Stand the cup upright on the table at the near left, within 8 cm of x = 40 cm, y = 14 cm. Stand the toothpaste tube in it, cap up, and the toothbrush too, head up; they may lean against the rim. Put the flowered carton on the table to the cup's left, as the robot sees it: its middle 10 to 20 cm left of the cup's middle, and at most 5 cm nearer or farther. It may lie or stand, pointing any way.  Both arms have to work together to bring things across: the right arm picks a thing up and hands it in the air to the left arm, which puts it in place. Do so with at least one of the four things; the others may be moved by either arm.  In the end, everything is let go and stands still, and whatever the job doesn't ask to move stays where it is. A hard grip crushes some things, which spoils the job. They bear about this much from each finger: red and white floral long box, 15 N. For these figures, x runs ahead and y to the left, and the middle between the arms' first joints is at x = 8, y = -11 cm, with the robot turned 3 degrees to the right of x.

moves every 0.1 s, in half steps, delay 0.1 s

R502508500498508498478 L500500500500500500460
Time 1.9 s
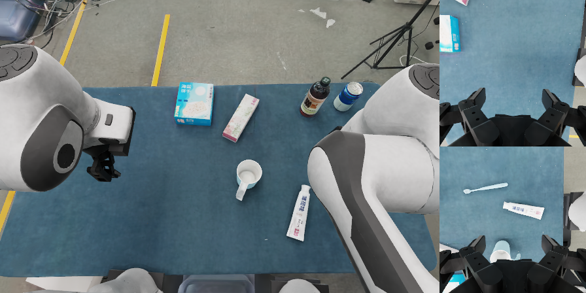C568 R563642290500600498492498400085e555555175 L438640299501600501497501400085e431555180

R504516502496516496478 L500500500500500500460
R506532504490528493481 L516508503500494500460
R509542509487538491491 L532516506500486500468
R511548511487544489500 L563532512498476500478
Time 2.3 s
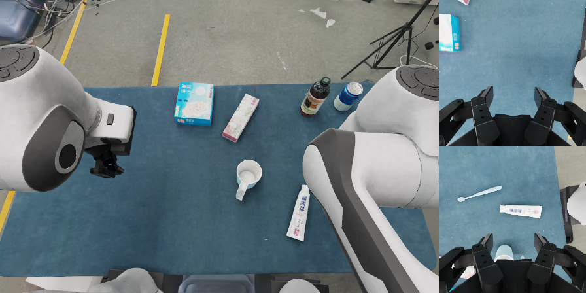C568 R563647290502600493476493403063e554553179 L440641299501600501500501400058e431555181

R513550511487548489500 L579542515498470498487
R512550507485548489500 L597550518498464498500
R511552509485548489500 L605550520498458498500
R511550511485548489500 L609552519498458500500
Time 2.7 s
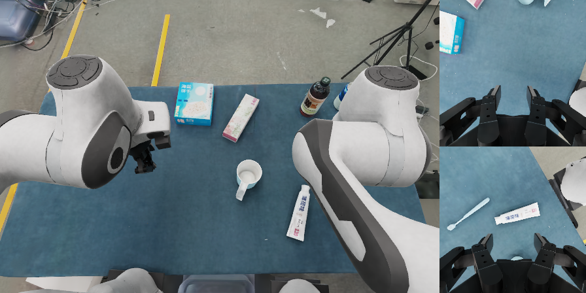C568 R565656291505598482447488416062e552549191 L454648302502600500520500402041e434552187

R511550509485548489500 L608552524498458500500
R511550511485548489500 L606552522498458498500
R511552511485548489500 L606552522496458498500
R509552511485548489500 L606552522496458500500
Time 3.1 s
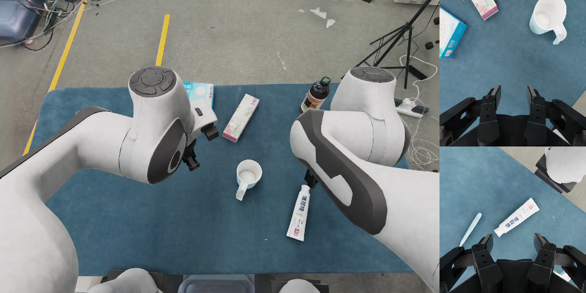C568 R567668293503595469417485447062e554548209 L479660306502600499553498415041e439549204

R511552509483548489500 L608552522498458500500
R511550509483548489500 L606554524498458500500
R511550509485548489500 L604554522498458500500
R511550509485548489500 L585560521498464500500
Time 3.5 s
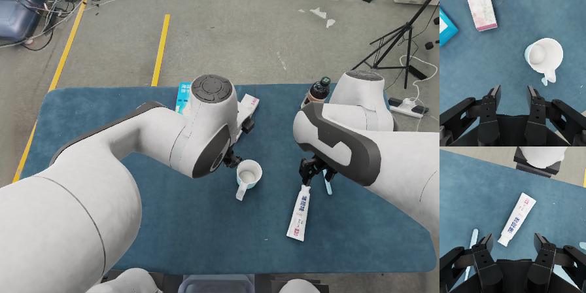C568 R569678294498591459403488478062e558549224 L499670309503600498574496433041e444548221

R509552509485548489500 L569566518498470500500
R507552510485546491500 L535564510500484500500
R507548510487544491500 L516554507
R502542500492532494500 L500526502
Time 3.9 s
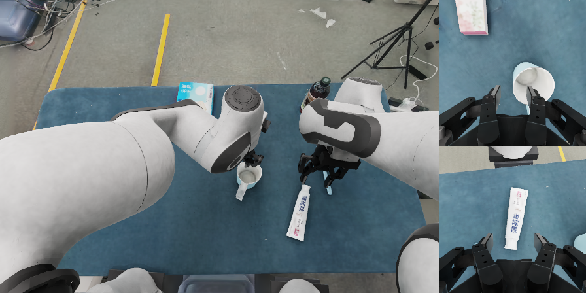C568 R571690295488586451402497519062e564553239 L513684312504600497587495450041e446553242

R500542492494520496500 L500506502
R493544482498510498500
R493548478
R493530486
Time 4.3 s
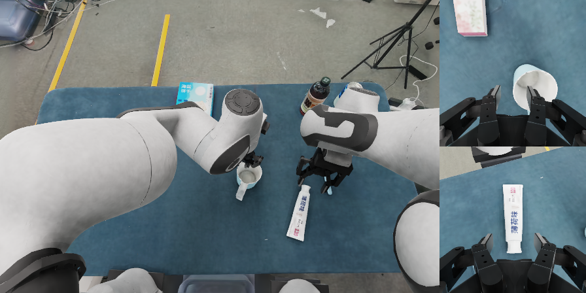C568 R571699293483585449405500531062e567556245 L513686312504600498587495450041e446554244

R498510498
R500496506
hold
hold
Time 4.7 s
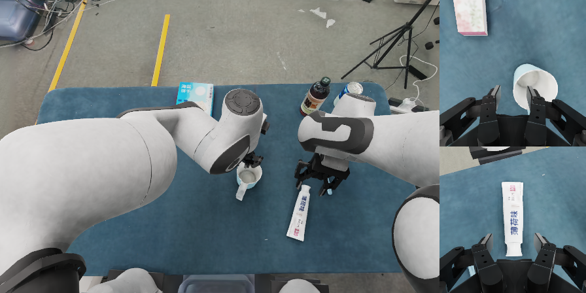C568 R570701292483585450405500531062e568557246 L513686312504600498587495450041e446554244

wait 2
R495518488 L500514498
R493534478 L500528496
R490552473 L502538496
R490552475 L504538498
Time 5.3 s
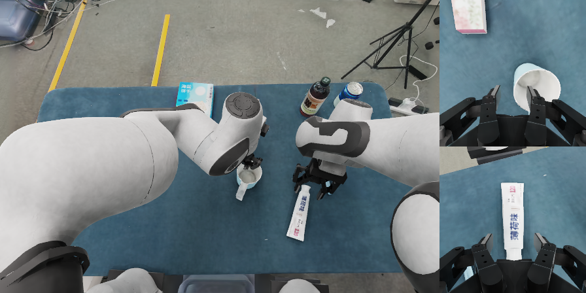C568 R569705289483585449405500531062e568558247 L513689311504600497587496450041e447554246

R493538482 L502526500
R495526488 L502520498
R500510498 L502510500
R500504500 L502506500
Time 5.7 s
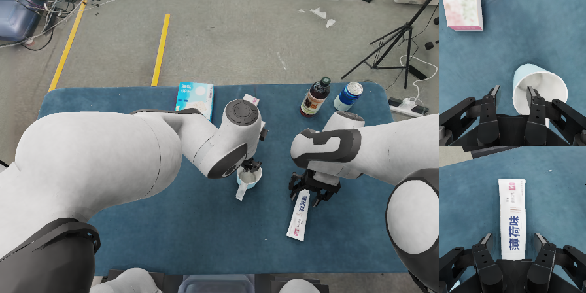C568 R568712285483585450405500531062e569560250 L513694311504600498587495450041e447556249

hold
hold
hold
R500500502500500500460 L502500502500500500460
R500500502500500500460 L502500502500500500460
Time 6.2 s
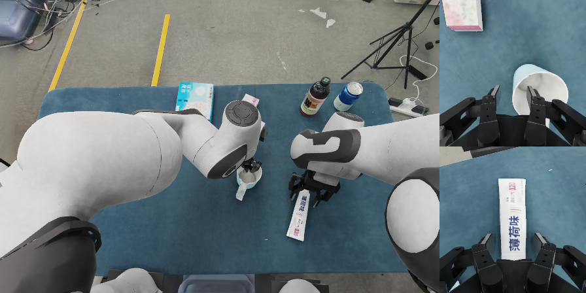C568 R568712285483585450405500531062e569560251 L513694311504600498587495450041e447556250

R500500500500500500460 L502500500500500500463
R500500500500500500460 L500500500500500500472
R500500500500500500460 L500500500500500500482
R500500500500500500467 L498498500500500500492
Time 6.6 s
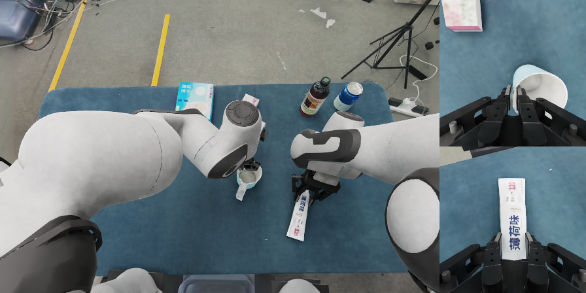C568 R568712285483585450405500531032e569560250 L513694311504600498587495450007e447557250

R500478500502496502468
R500458500506492504468
R496422500512488507490 L498478500
R490402499515484511490 L498458500
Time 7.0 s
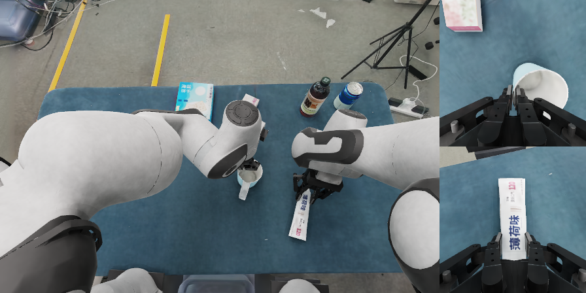C568 R568707286484586452404497527031e567557246 L513694311504600498587495450005e447556249

R484412499515482513490 L484432497
R480430503515484513490 L470424496
R472450506517482515490 L432442494
R468452506521478515490 L405464492
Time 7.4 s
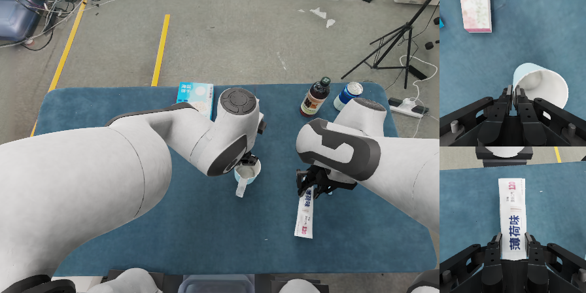C568 R565692286482589459402488515031e561550230 L510683311504600498587496450005e446552239

R451454511525470519490 L383492489
R437458514529466522490 L379500491
R429464518532466524490 L381502493
R429466518534466524490 L381502493
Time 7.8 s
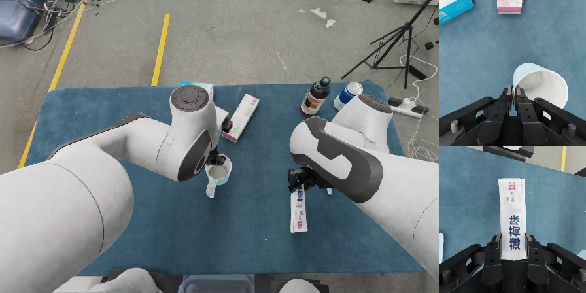C568 R554682290476593472405472487031e555548215 L485679309503600497587496450005e443548223

R427466518534464524490 L381500493
R425466521534464524490 L381500493
R427466520532466524490 L379500493
R427466520532466526490 L379502493
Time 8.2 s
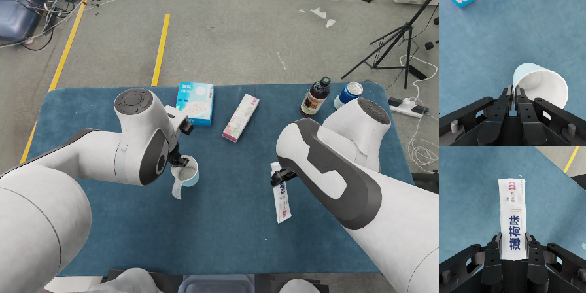C568 R539675294466593487419464454031e553548205 L460679308504600498587496451005e440548216

R427466518532464526490 L381506493
R427466520534464524490 L383508495
R427466520534466524490 L412534497
R427466520532466526490 L436556498
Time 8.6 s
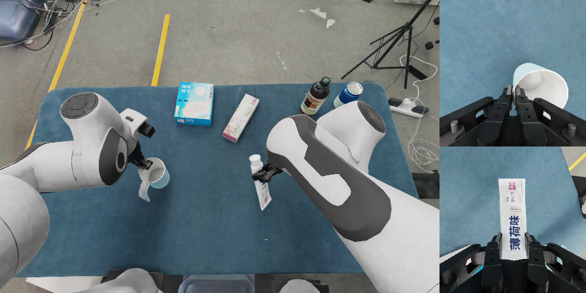C568 R525669298454589496439464430031e554548201 L438680307504600497587495451005e438547214

R427464520532464526490 L474568500
R427462522532464524490 L486558503
R425464523532466524490 L498532504
R427466522532466526490 L498522502
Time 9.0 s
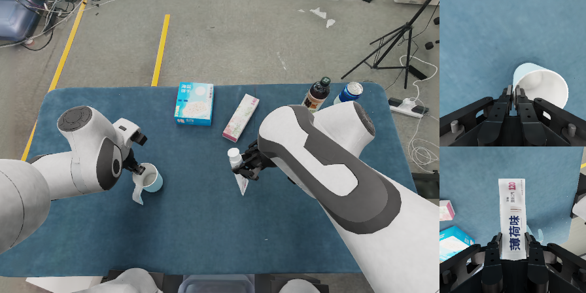C568 R508660302438578501469477408031e556548202 L429693306504600497587495450005e434548225

R431468522530466524490 L498508502
R435468520527468522490 L498504502
R449474517521476517490
R463480512517484513490
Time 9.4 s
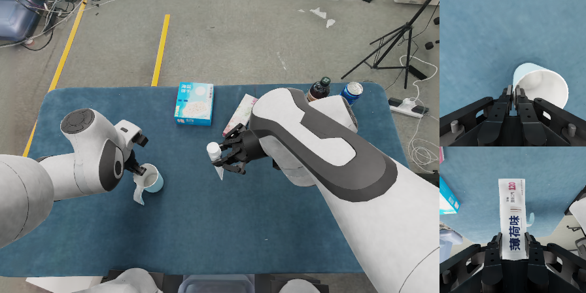C568 R494654306426567500495495400031e557547207 L429694306504600498587495450005e434548228

R484490507508492508490
R494494502
hold
hold
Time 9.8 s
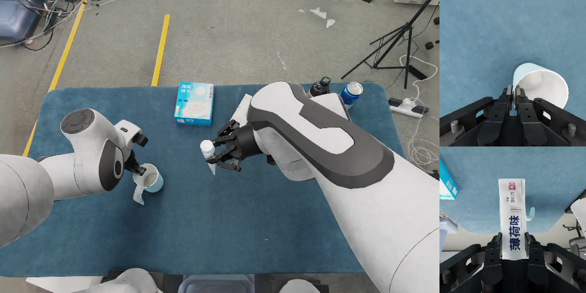C568 R491653307423564499500500400031e556547209 L429694306504600498587495450005e434548228

hold
hold
L500500500500500500527
L500500500500500500527
L500500500500500500525
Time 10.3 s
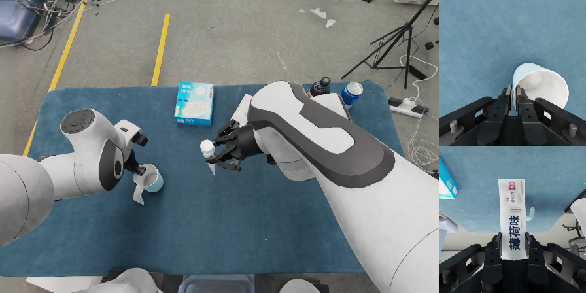C568 R491653307423564499501500400031e556547209 L429695306504600498587495450011e434548228

L502498500500500500516
L502478500500500500507
L500458500
R482500499 L498434500
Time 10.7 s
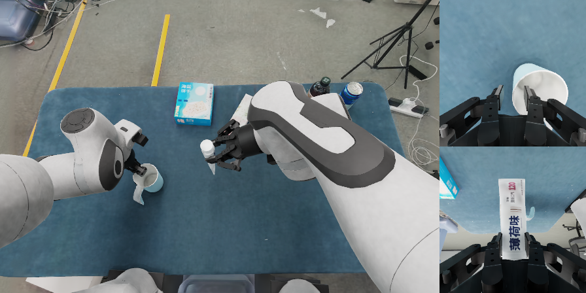C568 R491652307423564499501500400031e556547209 L429693307504600498587496450032e434548226

R462502496 L496426500
R430506494 L490444507498510498500
R412510495 L485462515500520498500
R394510496500500498490 L468482530500532498500
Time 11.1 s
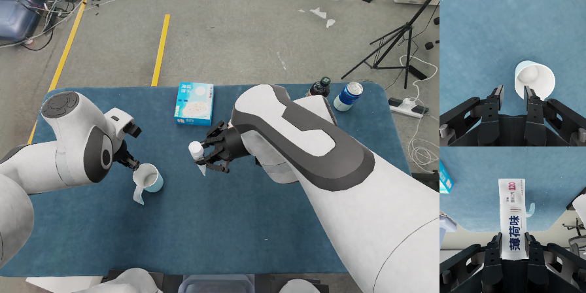C568 R481653305422563499501500400031e554547211 L428680308504600498584496446032e436547216

R386512497 L454484541500542500500
R379512495498500498490 L447486551500548500500
R379512495 L447486553500550498500
R390508497 L449486551500548498500
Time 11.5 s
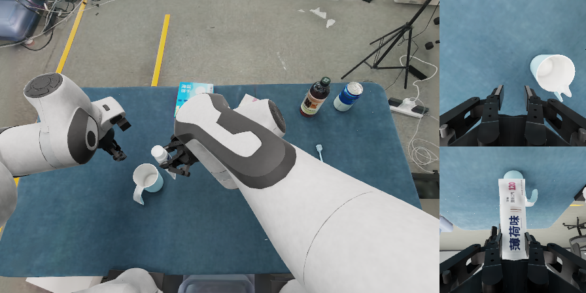C568 R457654303423564498502499400031e548548219 L419677317503600498563497422032e433548222

R400508498 L445484551500548498500
R424508499500500498490 L445484553500550500500
R442508502 L447486551500550500500
R474504504 L451486549500546498500
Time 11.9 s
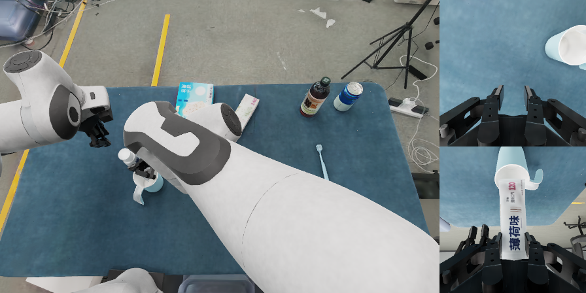C568 R438656302423564497502499400031e542551226 L407674328502600498530497405032e429549231

R494502500 L455486545500542498500
L466488534500532498500
L477492525500524500500
L491496509500512500500
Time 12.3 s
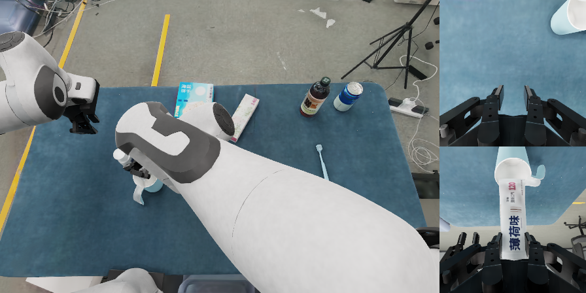C568 R436656302423564498502499400031e540551228 L398671337501600498503498400032e426551238

L496498502
hold
hold
hold
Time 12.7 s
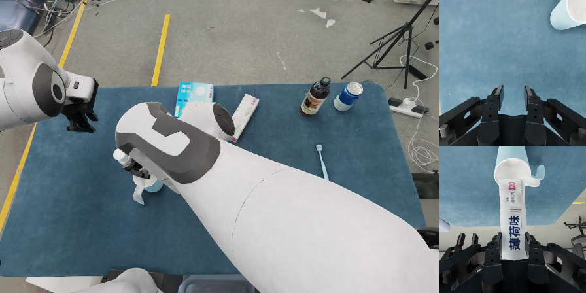C568 R436656302424564498502499400031e540552228 L397671337501600498500498400032e426551239

R490516499
R478532497
R476560497
R484574503
R496580504
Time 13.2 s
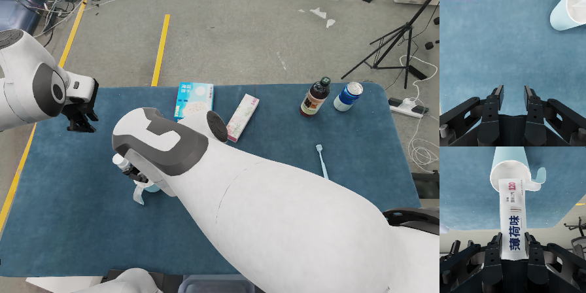C568 R433664301424565497502498400031e537554233 L398671337501600498500498400032e426551238

R496576504
R494566504
R494560504
R496540504
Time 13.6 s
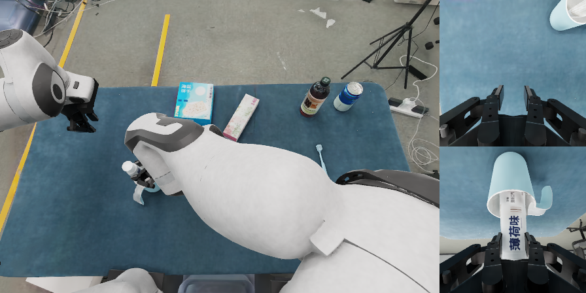C568 R433680301424565497502498400031e532559242 L398671337501600498500498400032e426551238

R496526502
R498510502
R498506502
R498506500
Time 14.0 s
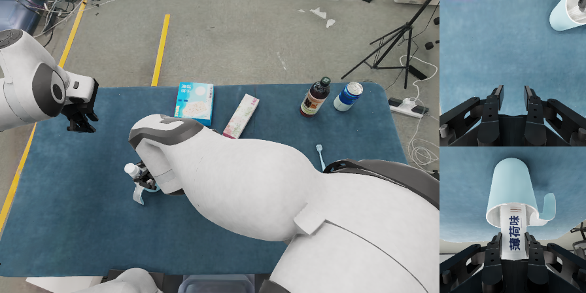C568 R433684302424564498502498400031e530561245 L398671337501600498500498400032e426551238

R498506500
R498504500
R498504500
R498504500
R500504500
R502504500
R502504500
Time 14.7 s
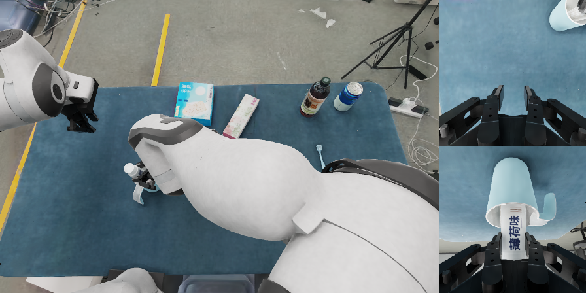C568 R433684302423564498502499400031e530561245 L398671337501600498500498400032e426551238

R502504500
R502504500
R502504500
R502504500500498498525 L520502505500510500540
R502504500500498498525 L539506510500520500540
R502504502500500498525 L573510520500532500540
R500498502500500500517 L588514525500542500532
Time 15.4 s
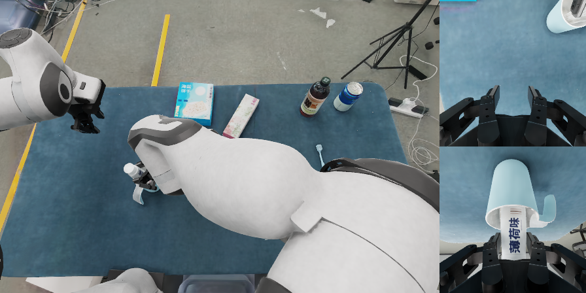C568 R433685302424565497503499400044e530561245 L404671338501600497489498401049e427551239

R514478501500500500508 L602518532500548500523
R534468500 L606520534500552500514
R570452500 L608518535502554500505
R590444501 L610518533502554500500
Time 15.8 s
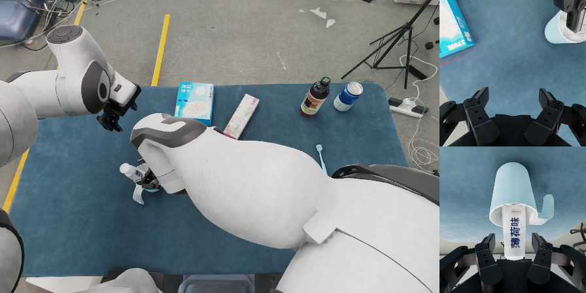C568 R437681302424565498502499400056e533558241 L426675344501600497453498412076e430552243

R616466501492514492500 L610518533502554500500
R626488502485530485500 L610518533500554500500
R632514500483534481500 L610518535500554500500
R628514500483534481500 L608518535500552500500
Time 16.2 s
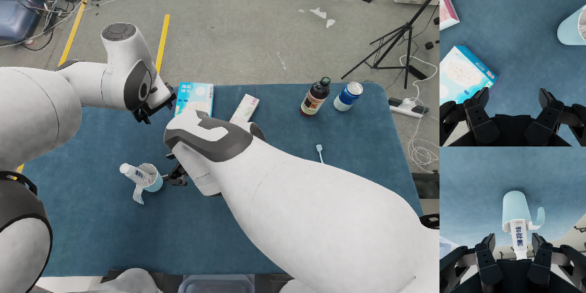C568 R461675304429570504487492401056e543552230 L450678350500600498421499438076e434555250

R632516504485534481500 L608518533500552500500
R630516504485534481500 L610518535500554500500
R628516502485534483500 L610518535500554500500
R630518504483534481500 L612518535500554500500
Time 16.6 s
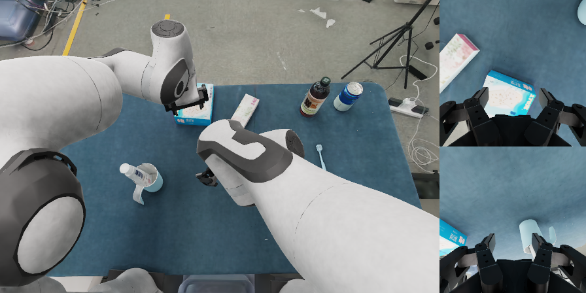C568 R488679305441580513460485410056e549549221 L474682356500600499403500475076e439561259

R630518504483534481500 L610518535500554500500
R630516504483534481500 L610516535500554500500
R630516504485534483500 L608516535500552500500
R630518502483534481500 L608518535500552500500
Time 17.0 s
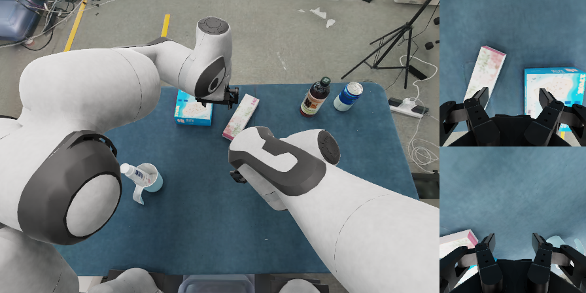C568 R516683307456588516436482426056e553548217 L498685363500600499401500516076e445569270

R628518502483534481500 L586526529500546500500
R630516504483534481500 L562534524500538500500
R632516504485534481500 L535548518500522500500
R632518504483534481500 L529556514500508500500
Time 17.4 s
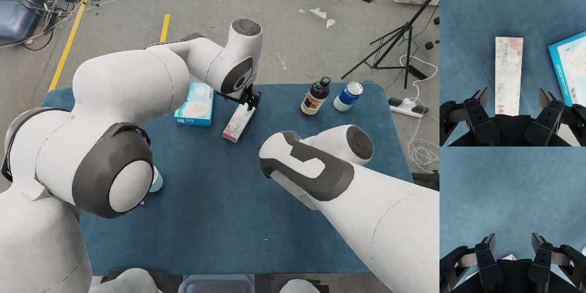C568 R543687308472595515417484447056e555548217 L514691367500600499411500546076e451580278

R628520504483534481500 L519562509
R631520508483534481500 L510560507
R631518506481534481500 L500532508
R630518504481534481500 L500508506
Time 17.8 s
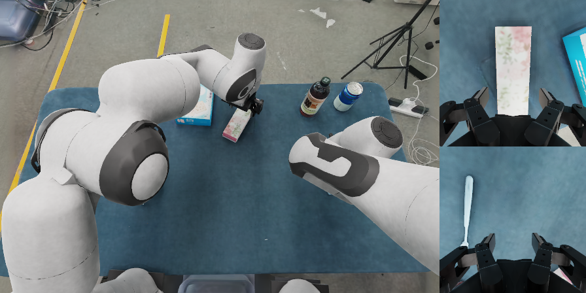C568 R570691309488599509404491473056e559549223 L517703368500600499412501548076e454587282

R607532506485528483500 L500494504
R584548505487524485500
R542560503494512492500
R522556503
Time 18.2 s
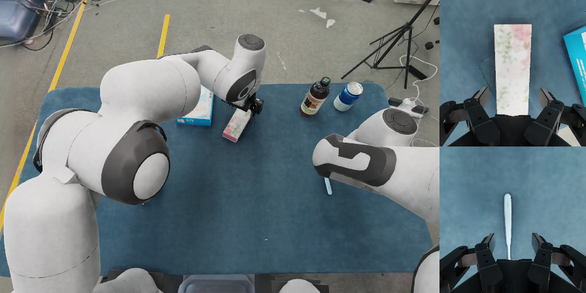C568 R590698310499600500400499492056e565552234 L518703368500600499412500548076e454588282

R506530500
R502508498
R500494500
hold
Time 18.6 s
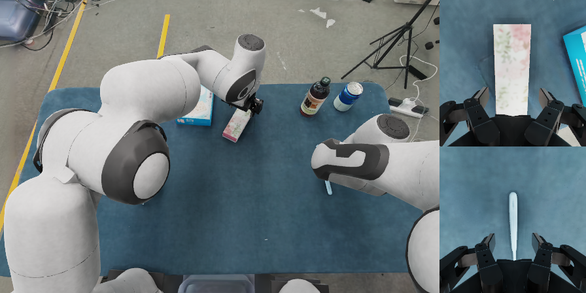C568 R592704310500600500400500493056e568554240 L517703368500600499412500548076e454588282

hold
hold
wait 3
R500516500500500500481 L500512494
R500532502500500500481 L501524488
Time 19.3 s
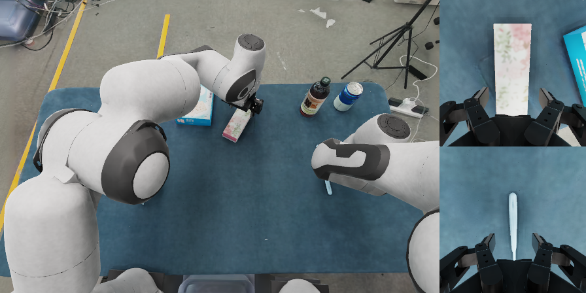C568 R592704310500600500400500493055e568554240 L517703368500600499412500548076e454588283

R500544504500500500485 L501532488
R500544506500500500495 L500530494
R500530506 L498522500
R498524504 L500518502
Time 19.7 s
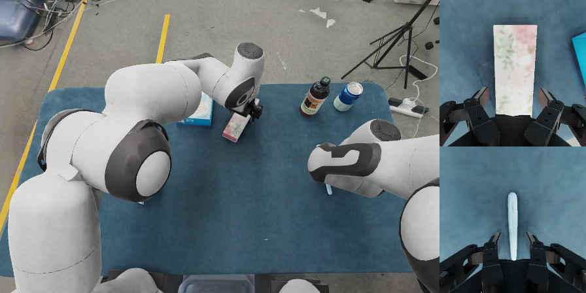C568 R592711310500600499400500493038e570558246 L518709366500600499412501548076e454590284

R498512504 L502510502
R500506504
hold
hold
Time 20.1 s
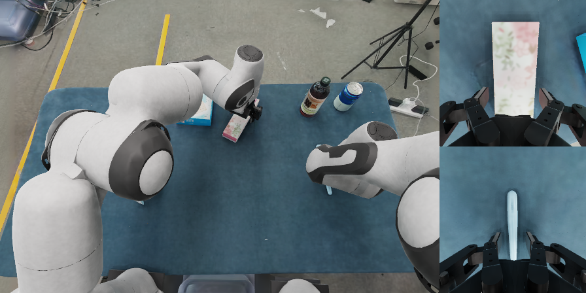C568 R592714310500600499400500493038e571559248 L518711367500600499412501548076e455591284

hold
hold
hold
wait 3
R500500500500500500462 L500500500500500500478
